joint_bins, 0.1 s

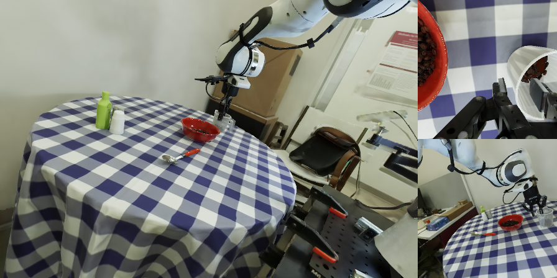R joints -3 56 -25 -81 21 135 128, 680 -293 78, 4 -10 -99, 35 -93 11, 30. Camera 200 500 314, 50 -79 -36, -74 -61 30

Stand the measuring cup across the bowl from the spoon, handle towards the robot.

128 128 128 128 128 128 128 92
